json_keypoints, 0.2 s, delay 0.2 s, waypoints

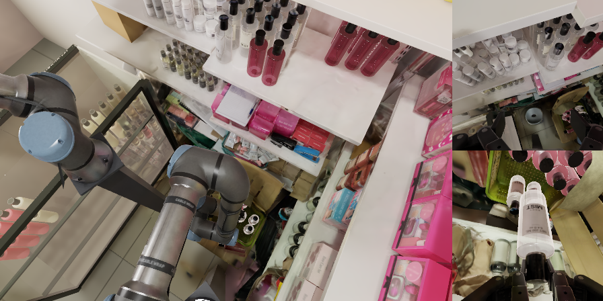R 335 -133 -583, 46 -52 -72, 75 67 -1, 28. L 371 365 302, 46 0 -89, 1 -100 1, 88. Camera 189 -182 645, 23 28 -93, 77 -64 0
{"right": {"points": [279.4, -70.7, -496.7, 316.6, -149.1, -583.0, 352.5, -117.0, -583.2]}, "left": {"points": [315.7, 365.0, 409.0, 371.3, 311.3, 302.6, 369.8, 418.9, 301.9]}}

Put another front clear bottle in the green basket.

{"right": {"points": [284.6, -82.1, -523.6, 332.6, -150.9, -610.1, 347.6, -137.4, -610.2]}}
